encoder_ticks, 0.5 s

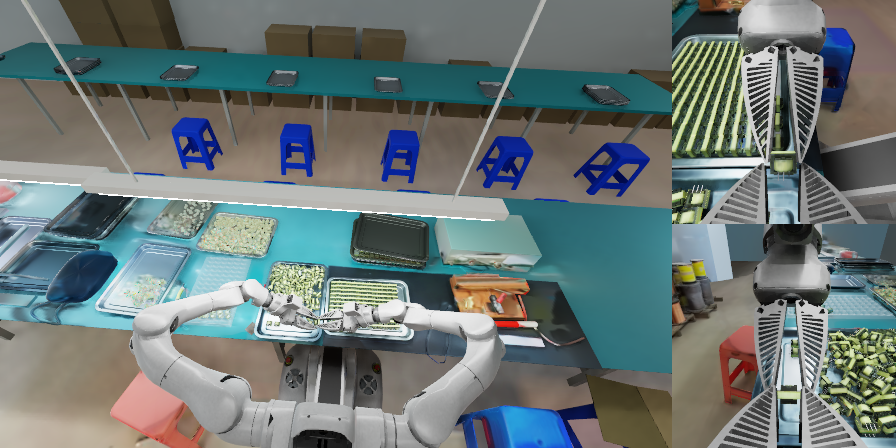R joints 17 -52 -144 -108 66 21 26, 410 60 95, 0 89 -45, 100 0 0, 23. L joints -34 69 148 -114 -54 1 -40, 410 87 83, 0 -71 -70, -100 0 0, 31. Camera -93 -12 1260, 68 3 -74, 7 -100 3
2245,1459,414,821,2804,2284,2340,23,1664,2835,3726,754,1431,2056,1593,31

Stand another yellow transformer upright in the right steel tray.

2308,1405,378,760,2813,2236,2327,17,1602,2880,3751,726,1427,2119,1574,31
